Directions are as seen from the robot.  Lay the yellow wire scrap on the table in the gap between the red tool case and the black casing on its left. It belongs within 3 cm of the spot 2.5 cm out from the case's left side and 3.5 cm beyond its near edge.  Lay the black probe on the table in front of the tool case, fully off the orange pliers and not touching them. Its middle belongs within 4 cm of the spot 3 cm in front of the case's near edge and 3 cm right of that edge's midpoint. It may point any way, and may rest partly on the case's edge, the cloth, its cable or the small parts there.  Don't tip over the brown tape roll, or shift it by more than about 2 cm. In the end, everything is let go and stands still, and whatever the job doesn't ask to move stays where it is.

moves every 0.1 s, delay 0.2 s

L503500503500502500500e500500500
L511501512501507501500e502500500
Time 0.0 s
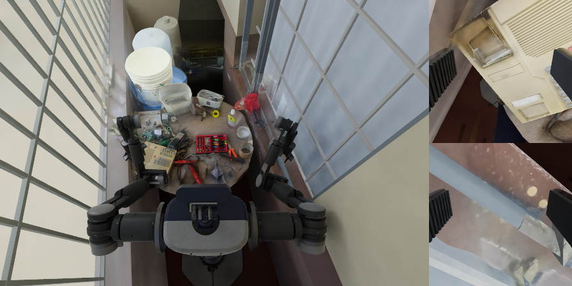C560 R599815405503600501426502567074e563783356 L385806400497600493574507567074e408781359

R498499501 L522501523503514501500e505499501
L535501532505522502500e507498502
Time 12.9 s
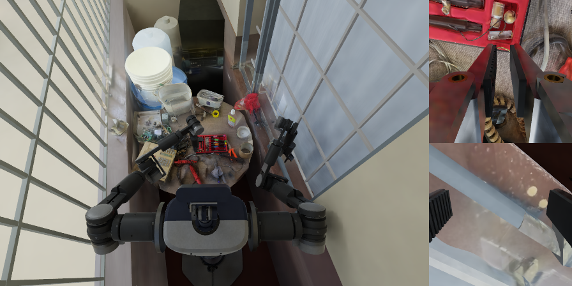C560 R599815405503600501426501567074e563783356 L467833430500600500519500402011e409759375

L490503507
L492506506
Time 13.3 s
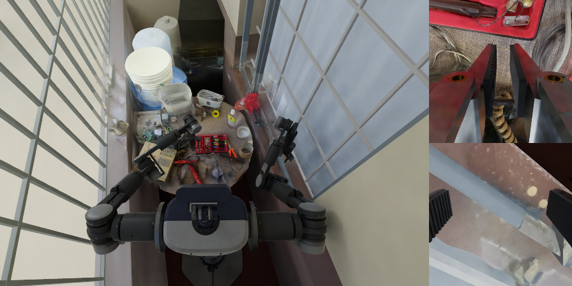C560 R599815405503600501426501567074e563783356 L463835433500600500518500402011e407759376

L497507501
L499511500
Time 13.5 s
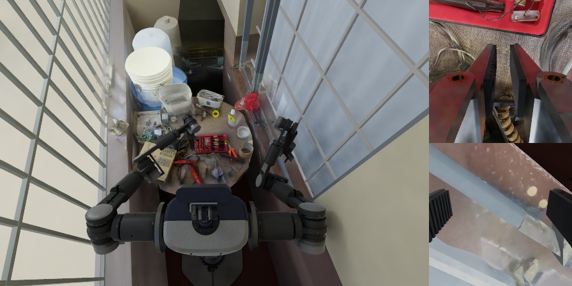C560 R599815405503600501426501567074e563783356 L461836434500600500519500402011e406759376

L500509500
L500505499
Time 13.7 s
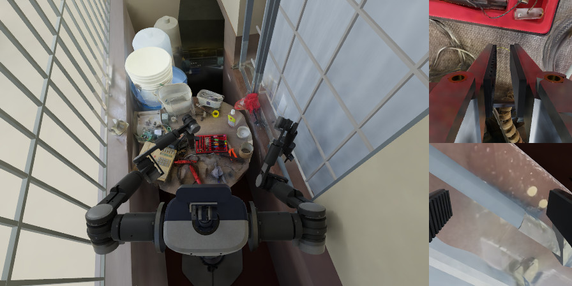C560 R599815405503600501426501567074e563783356 L461837434501600500519500402011e406759375

L500503500500501500514
L500501500500501500513
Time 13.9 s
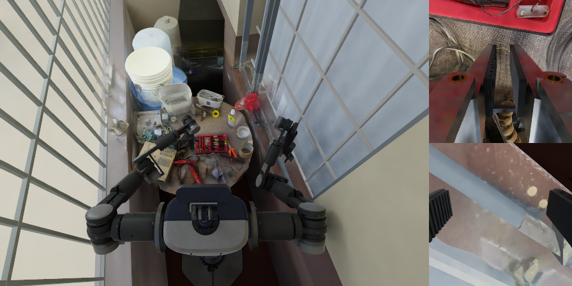C560 R599815405503600501426501567074e563783356 L461839434500600500519500402011e406760375

L500500500500500500510
hold
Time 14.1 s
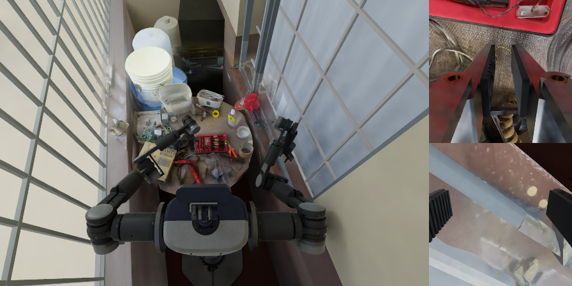C560 R599815405503600501426501567074e563783356 L461839435501600500518500402021e406760375

hold
hold
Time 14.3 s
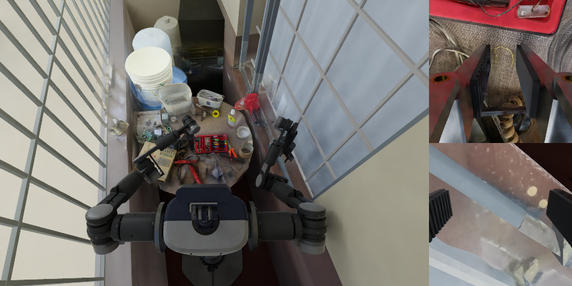C560 R599815405503600501426501567074e563783356 L461839435501600500518500402022e406760375

hold
L500494500
L500488500
L502480500500500499516
L504473501500500499516
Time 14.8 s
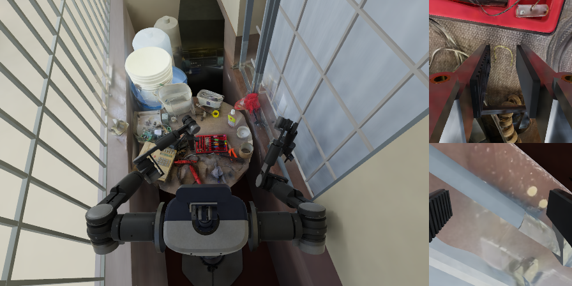C560 R599815405503600501426501567074e563783356 L461838434500600500518500402022e406759375

L505473501501500500512
L506475502
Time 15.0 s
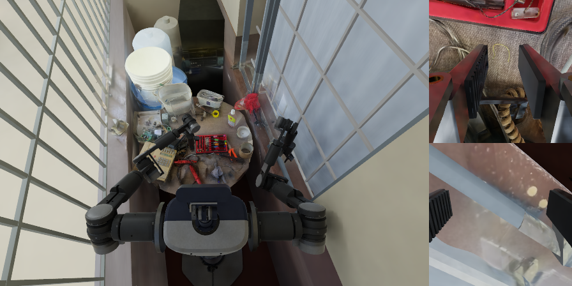C560 R599815405503600501426501567074e563783356 L461833434501600500518499402035e406758376

L503486501
L502494501
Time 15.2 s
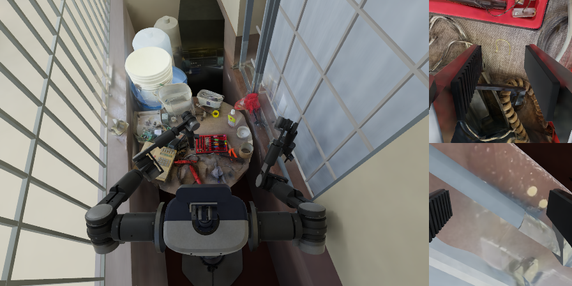C560 R599815405503600501426501567074e563783356 L461829434500600500518500402036e406756377

hold
hold
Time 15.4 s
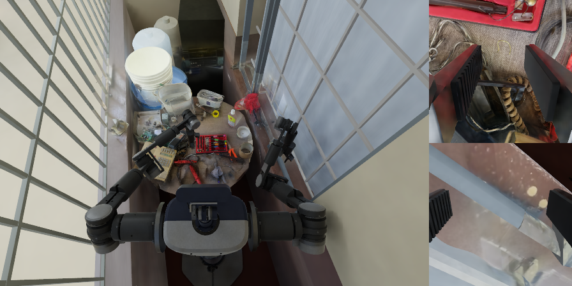C560 R599815405503600501426501567074e563783356 L462826435500600501518501402036e407755377

hold
L516503496499504496500e504501499
L555508486498514487500e514503496
L596508474497523478500e525506493
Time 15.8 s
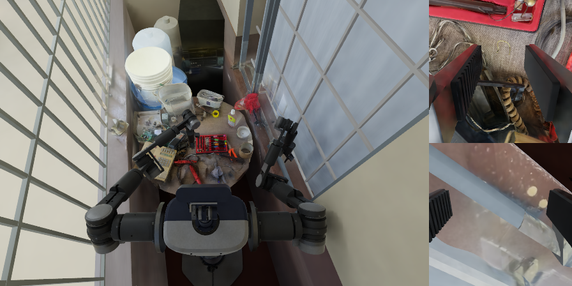C560 R599815405503600501426501567074e563783356 L465826434502600500516500401036e408755377

L615503464498526473500e532507490
L606495463500523474500e529507490
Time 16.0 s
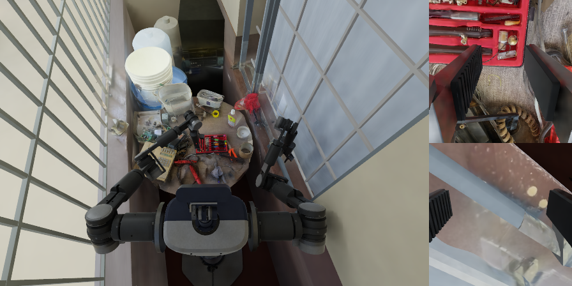C560 R599815405503600501426501567074e563783356 L478828431514599498503498400036e410756376

L570493473500515483500e519504493
L529497488500505493500e510500497
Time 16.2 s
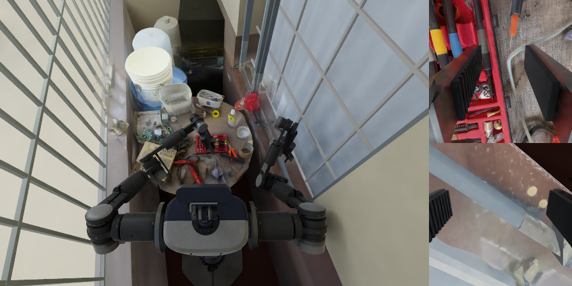C560 R599815405503600501426501567074e563783356 L502828424532594493484499401036e416757375

L506500497
hold
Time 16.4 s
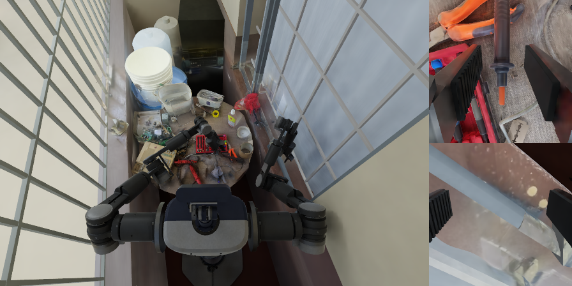C560 R599815405503600501426501567074e563783356 L514826420541591490475501403036e420758373

hold
hold
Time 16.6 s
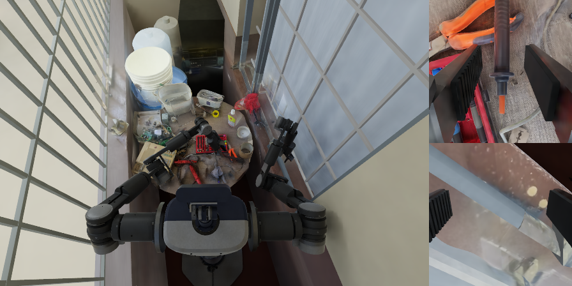C560 R599815405503600501426501567074e563783356 L515826419542590490475501403036e420758373

L501506500500501500500
L501512500499502501500
L501514500
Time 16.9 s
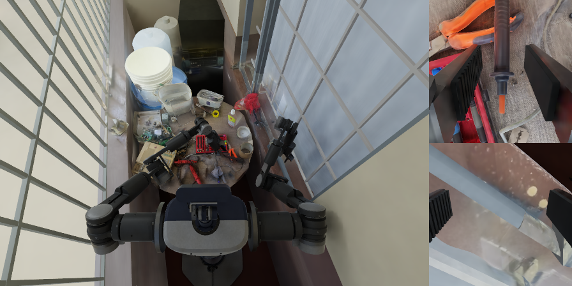C560 R599815405503600501426501567074e563783356 L515827420542590490475501403036e420758373

L504513499
L504513499
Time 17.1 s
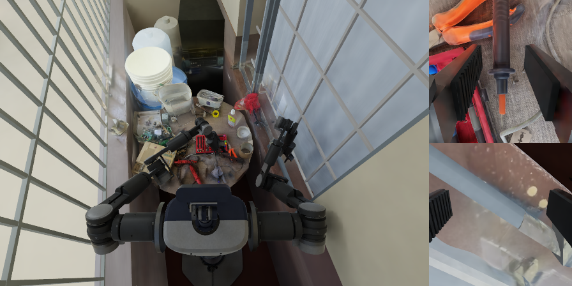C560 R599815405503600501426501567074e563783356 L514830419541591489474500403036e421758373

L503509498
L503507498e499499501
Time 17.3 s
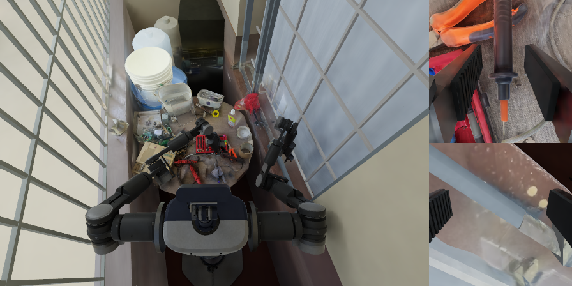C560 R599815405503600501426501567074e563783356 L516832420541590489474500403036e422758373

L504509499e500498501
L502509500
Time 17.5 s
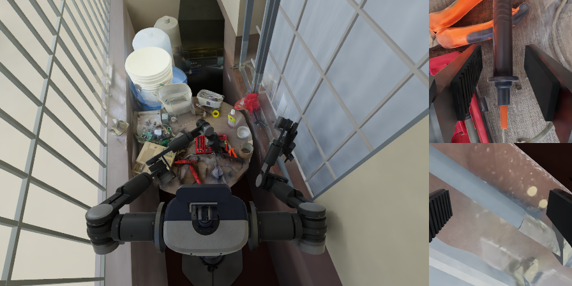C560 R599815405503600501426501567074e563783356 L517834419541590488474499403036e423758372

L501504500500500500474
L500501499500501500474
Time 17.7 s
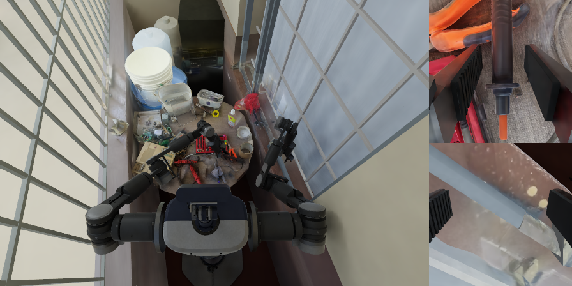C560 R599815405503600501426501567074e563783356 L517836419541590488474499403036e424757372

L500500500500501500482
L500500500500500500495
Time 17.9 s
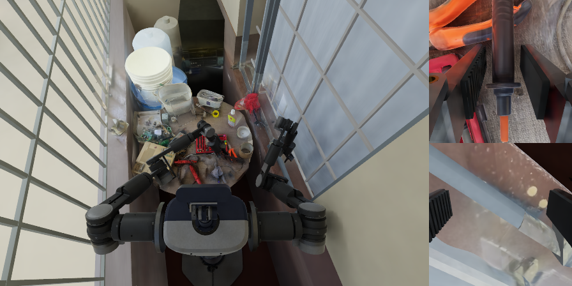C560 R599815405503600501426501567074e563783356 L517837419541590488474499403023e424757372

L500500500500500500495
L500500500500500500495
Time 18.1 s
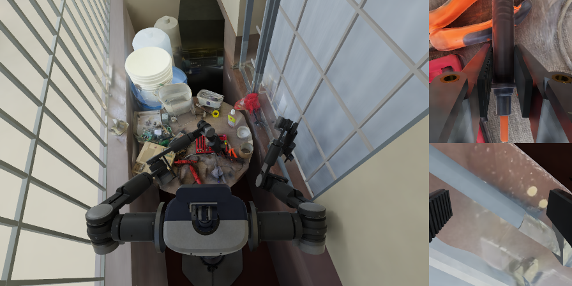C560 R599815405503600501426501567074e563783356 L517837419541590488473500404016e424757372

L500496500500500500505
L500492500
L500487500
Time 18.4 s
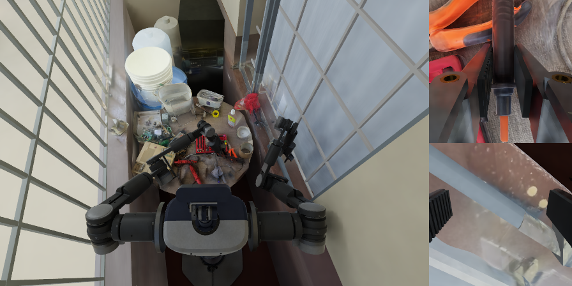C560 R599815405503600501426501567074e563783356 L517836419541590488473500404016e424757372

L500483501
L497484501
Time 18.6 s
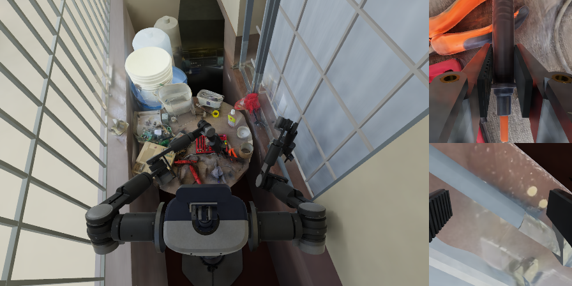C560 R599815405503600501426501567074e563783356 L518834418541590488473499404016e424756373

L495485501
L497492501
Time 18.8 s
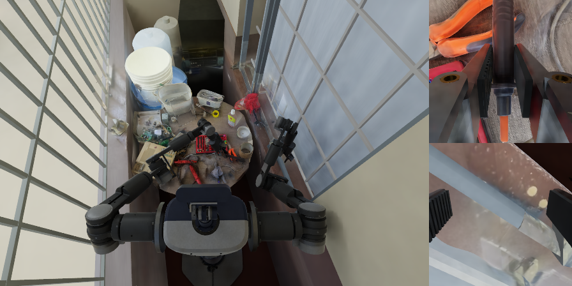C560 R599815405503600501426501567074e563783356 L518831418541590488473500404016e423756373

L499498501
hold
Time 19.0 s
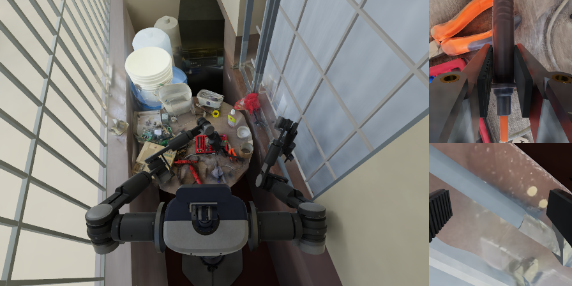C560 R599815405503600501426501567074e563783356 L517828418541591488473500404016e422755374

hold
L494500500
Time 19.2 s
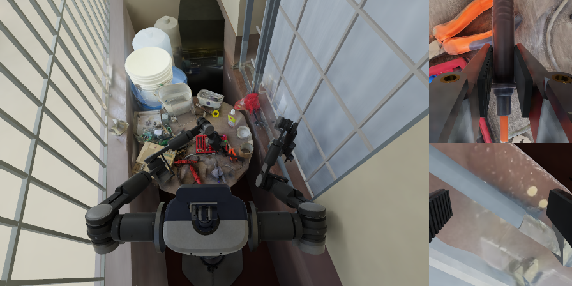C560 R599815405503600501426501567074e563783356 L517828419541591488473500404016e422755374

L488500500
L485501501
L484501500
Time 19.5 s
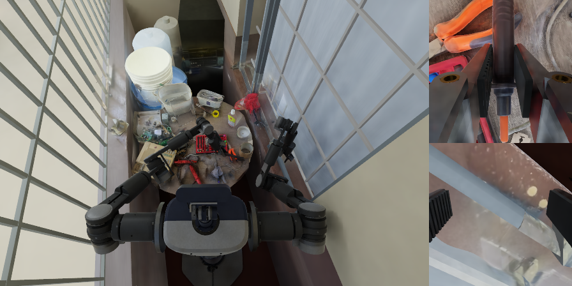C560 R599815405503600501426501567074e563783356 L515828419541590488472500404016e420756374

L488501500
L488501501501499499500
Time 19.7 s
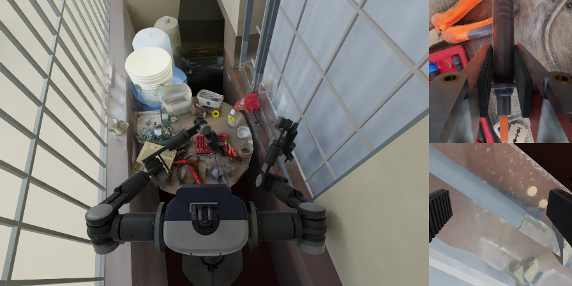C560 R599815405503600501426501567074e563783356 L512828419541590488473500404016e417757374

L487501500
L484502500
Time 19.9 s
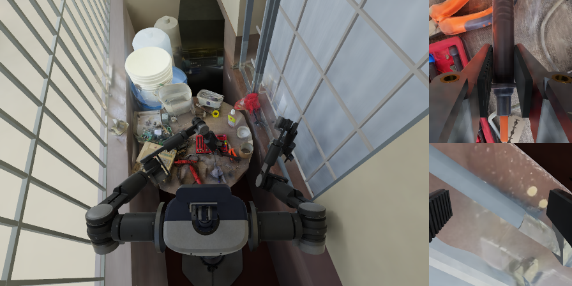C560 R599815405503600501426501567074e563783356 L510828419541590489473500404016e415759374

L484501500
L484501500
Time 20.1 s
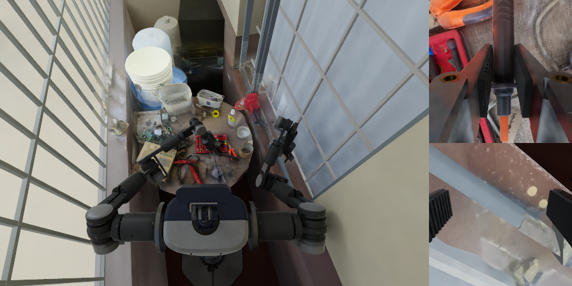C560 R599815405503600501426501567074e563783356 L507828418542590489473501404016e411760374

L485502500
L485503500
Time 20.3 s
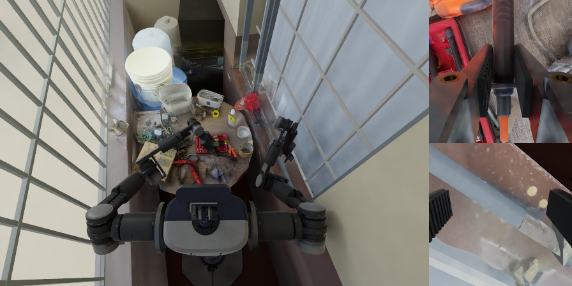C560 R599815405503600501426501567074e563783356 L504828419542590490473501404016e409761374

L485503500
L485503501
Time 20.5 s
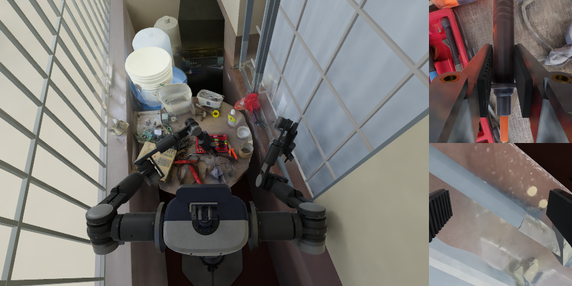C560 R599815405503600501426501567074e563783356 L501828418542590490473501404016e405763374

L488503501
L489505500
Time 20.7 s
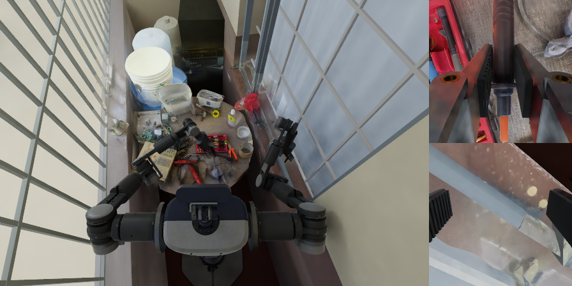C560 R599815405503600501426501567074e563783356 L498829419542590490473501404016e403764374

L488506499
L487507500
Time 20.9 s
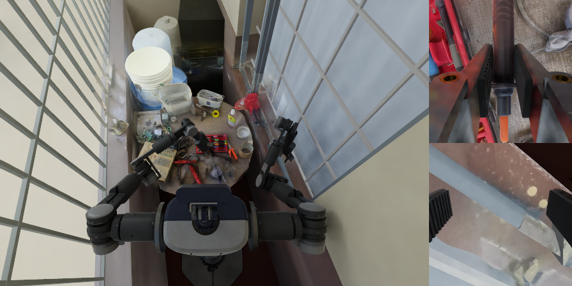C560 R599815405503600501426501567074e563783356 L496829419542590490474501404016e401764373

L491509500e497510495
L495511500e501510494
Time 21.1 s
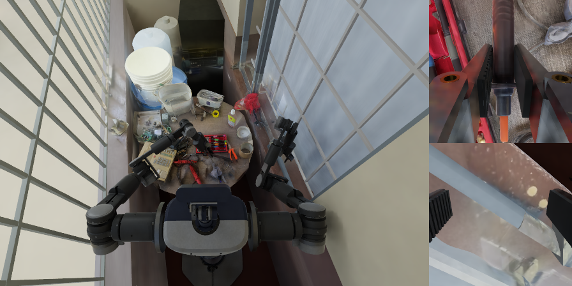C560 R599815405503600501426501567074e563783356 L494831418542590490474501404016e399766373

L499511499
L499512499
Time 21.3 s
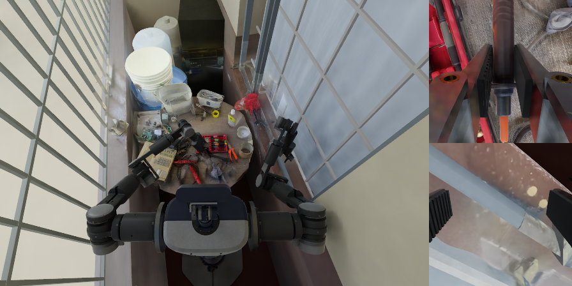C560 R599815405503600501426501567074e563783356 L491833419541590490474501404016e398767372

L500512499
L500512499
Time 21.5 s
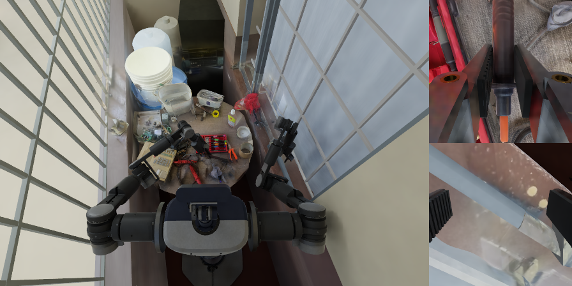C560 R599815405503600501426501567074e563783356 L491835418542590489474501404016e398769371

L500507500500500500514
L500503500500500500512
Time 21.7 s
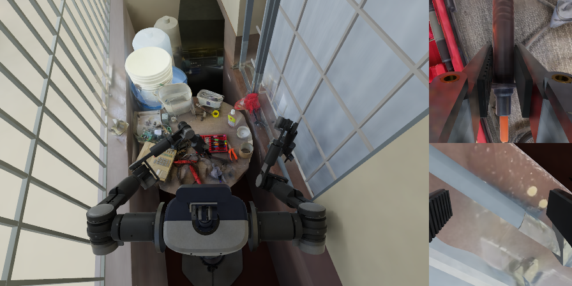C560 R599815405503600501426501567074e563783356 L491837418542590489474501403016e398769371

L500501500500500500510
hold
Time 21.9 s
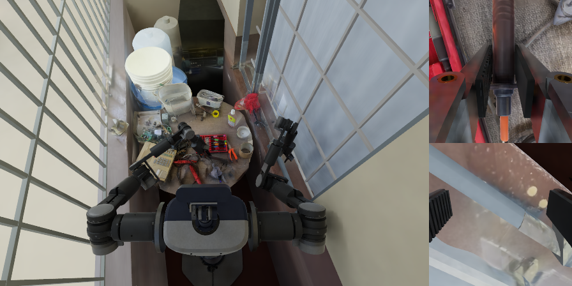C560 R599815405503600501426501567074e563783356 L491838419542590489474501403025e399770370

hold
hold
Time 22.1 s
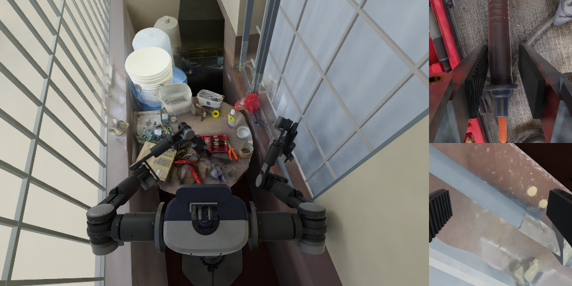C560 R599815405503600501426501567074e563783356 L491838419542590489474501403026e399770370

L498495500
L496491501
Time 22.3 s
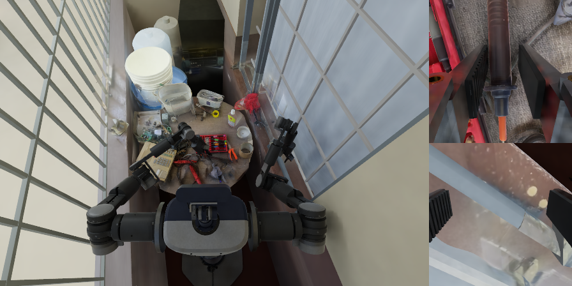C560 R599815405503600501426501567074e563783356 L491838419542590489474501403026e399770370

L492483503
L489476504
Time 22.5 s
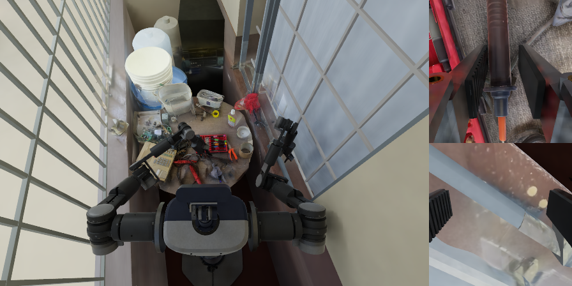C560 R599815405503600501426501567074e563783356 L491837418542590489473501404026e398769371

L486469505500500500520
L484466506500500500520
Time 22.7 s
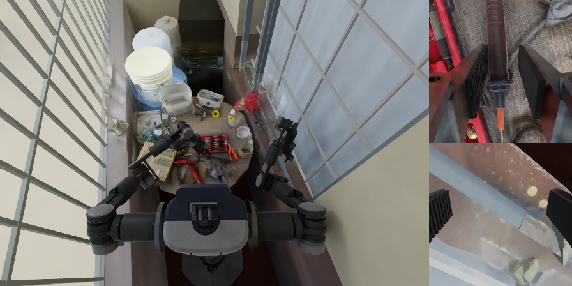C560 R599815405503600501426501567074e563783356 L489833418542590489473501404026e397768372

L485465507501500500515
L485467507
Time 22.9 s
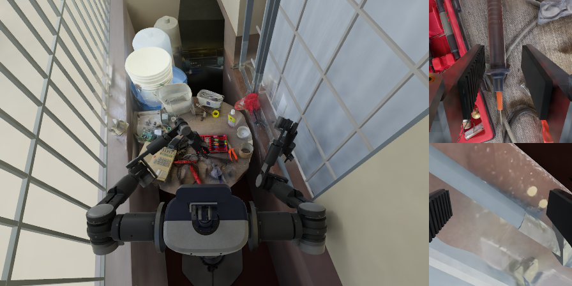C560 R599815405503600501426501567074e563783356 L486826419542590488473500404042e394765373

L491481505
L497493503
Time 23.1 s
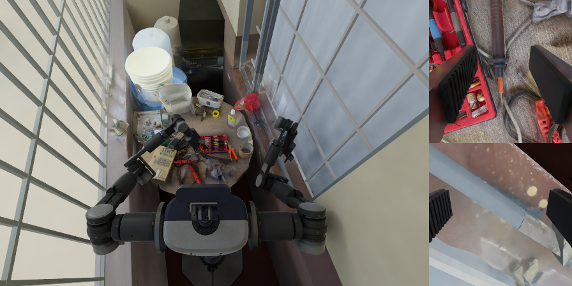C560 R599815405503600501426501567074e563783356 L484821420542590489473500404044e393763374

hold
hold
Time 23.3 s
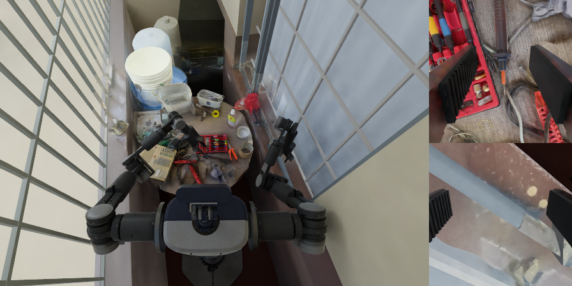C560 R599815405503600501426501567074e563783356 L482817421542590489473501404044e392762375

hold
hold
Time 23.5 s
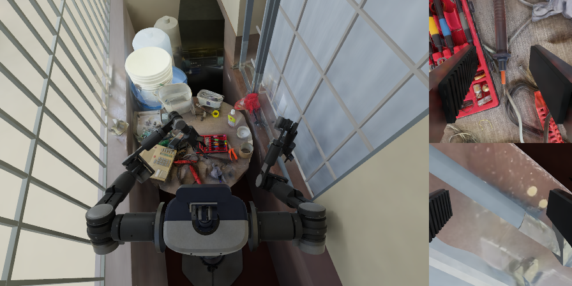C560 R599815405503600501426501567074e563783356 L482817421542590489473501404044e392762375

hold
hold
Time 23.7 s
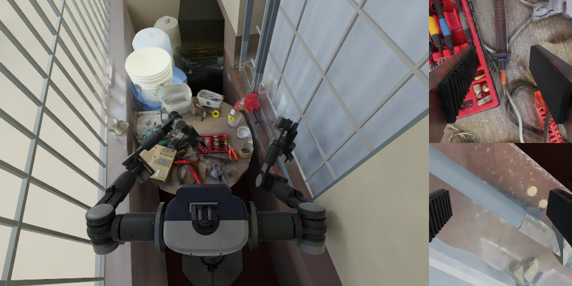C560 R599815405503600501426501567074e563783356 L482817421542590489473501404044e392762375

hold
hold
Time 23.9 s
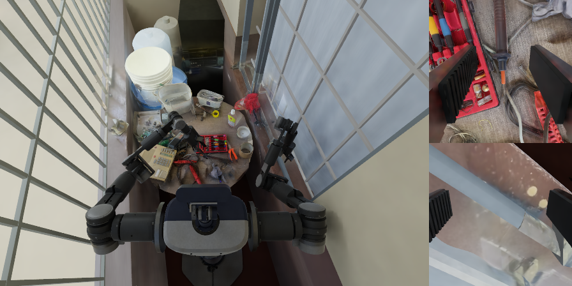C560 R599815405503600501426501567074e563783356 L482817421542590489473501404044e392762375

hold
hold
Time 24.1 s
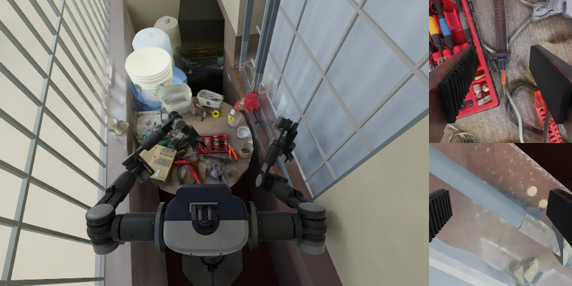C560 R599815405503600501426501567074e563783356 L482817421542590489473501404044e392762375

hold
hold
